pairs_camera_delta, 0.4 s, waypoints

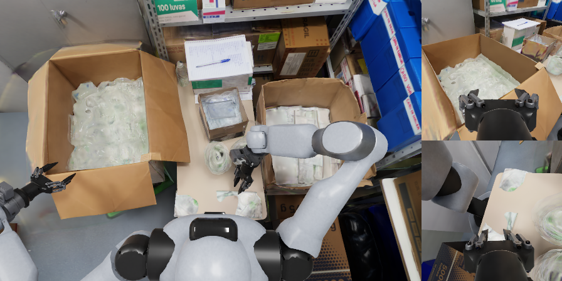R 111 203 1165, -21 71 67, -36 -70 62, 39. L -553 107 1059, 42 -45 79, 87 44 -21, 90. Camera 1307, -2 -33 -95

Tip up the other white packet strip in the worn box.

R: position x=+128 y=-4 z=-87 rotation rx=-1.5 ry=-3.7 rz=-23.7 grip=-1
